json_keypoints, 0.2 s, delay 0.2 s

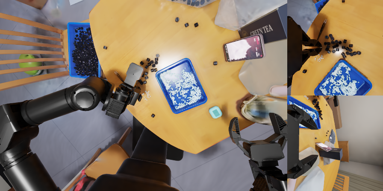R 366 -338 199, 92 25 -31, 26 -97 -1, 94. L 372 74 38, 0 0 -100, -39 -92 0, 1. Camera 501 -91 695, -23 19 -96, 4 -98 -20
{"right": {"points": [255.6, -368.2, 235.8, 350.8, -282.8, 199.7, 380.7, -393.2, 198.7]}, "left": {"points": [372.8, 73.3, 157.6, 368.3, 63.8, 37.6, 376.6, 83.6, 37.6]}}

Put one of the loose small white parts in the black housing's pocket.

{"left": {"points": [382.9, 87.4, 157.9, 379.9, 78.3, 37.9, 385.7, 97.4, 37.9]}}
